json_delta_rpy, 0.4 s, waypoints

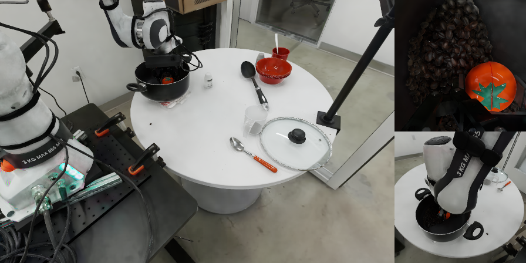R 513 205 43, 0 0 -100, -71 70 0, 57. Camera 58 -464 602, 45 48 -75, 70 -71 -4

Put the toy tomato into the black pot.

{"arm": {"position": {"x": -1.5, "y": -0.4, "z": -0.6}, "rotation": {"roll": 0.1, "pitch": 0.1, "yaw": 0.0}, "grip": 0.99}}
